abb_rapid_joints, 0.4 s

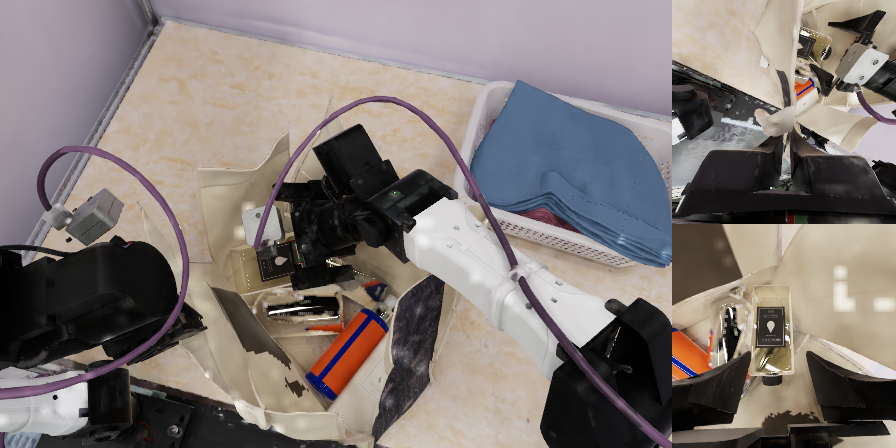R joints 50 113 93 -38 -28 -66, 278 101 130, -7 66 -75, 85 43 30, 86. L joints -62 51 73 -88 -21 -100, 103 174 261, 49 -17 -85, 55 -70 46, 7. Camera -11 -4 801, 44 9 -89, 24 -97 2
T_ROB_R: MoveAbsJ [50.1,113.0,93.0,-38.1,-27.6,-65.7], vmax, fine, tool0;
T_ROB_R: g_MoveTo 85.7;
T_ROB_L: MoveAbsJ [-62.2,50.6,73.3,-88.5,-21.2,-100.0], vmax, fine, tool0;
T_ROB_L: g_MoveTo 6.9;

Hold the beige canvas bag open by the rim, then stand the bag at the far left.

T_ROB_R: MoveAbsJ [50.0,115.9,88.1,-33.0,-28.3,-66.6], vmax, fine, tool0;
T_ROB_R: g_MoveTo 86.6;
T_ROB_L: g_MoveTo 0.0;
